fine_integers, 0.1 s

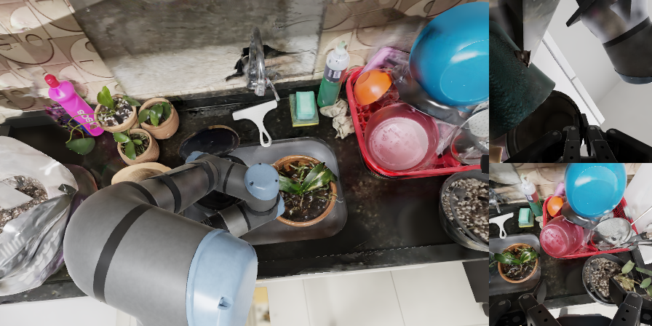R 373 -373 414, 45 -3 -89, 0 -100 3, 87. L 249 258 153, -49 86 16, -69 -50 53, 7. Camera 154 6 895, 41 7 -91, 3 -100 -7
37270,-37337,41433,30323,37,7145,8723,24941,25793,15251,-12678,13177,20847,725

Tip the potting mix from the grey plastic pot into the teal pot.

37272,-37336,41436,30323,37,7145,8731,24906,25394,15021,-12398,12588,21113,0
